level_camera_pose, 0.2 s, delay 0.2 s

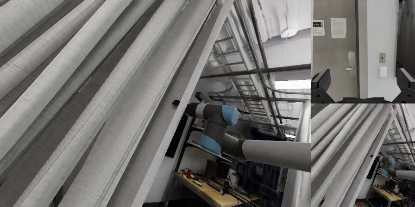R 55 -170 677, -65 0 76, 76 0 65, 85. Camera 486, -9 -20 98, 91 -41 0
R514458419435500576576500565085

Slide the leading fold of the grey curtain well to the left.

R507457412434500576576500566085
